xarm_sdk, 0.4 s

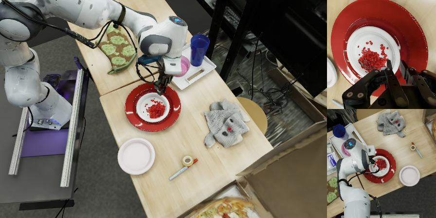R 528 -2 57, -21 -24 -95, 62 71 -32, 23. Camera 504 -529 915, 3 45 -89, 100 -7 -1
arm.set_servo_cartesian([527.6, -2.1, 56.5, -161.4, 0.3, 138.9])
arm.set_gripper_position(226)

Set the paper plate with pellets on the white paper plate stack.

arm.set_servo_cartesian([532.6, 0.6, 51.4, -161.9, 0.1, 138.4])
arm.set_gripper_position(228)
